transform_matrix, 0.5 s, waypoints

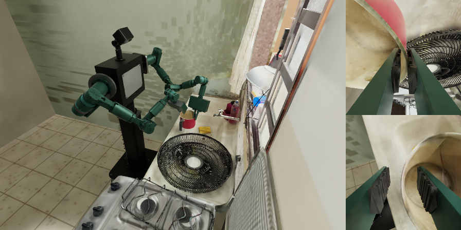R 360 149 175, 20 54 -82, 94 -34 1, 35. L 480 107 165, -10 -36 -93, 97 -26 -1, 9. Camera 702 -1007 962, -28 78 -56, 94 34 0
right matrix: 0.272 0.942 0.197 0.360 0.771 -0.336 0.541 0.149 0.576 0.005 -0.818 0.175; gripper: 0.035
left matrix: 0.240 0.965 -0.104 0.480 0.894 -0.261 -0.363 0.107 -0.378 -0.006 -0.926 0.165; gripper: 0.009

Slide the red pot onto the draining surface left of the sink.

right matrix: 0.265 0.944 0.195 0.349 0.775 -0.329 0.540 0.114 0.574 0.008 -0.819 0.220; gripper: 0.036
left matrix: 0.311 0.941 -0.133 0.478 0.873 -0.338 -0.352 0.132 -0.377 -0.007 -0.926 0.163; gripper: 0.000
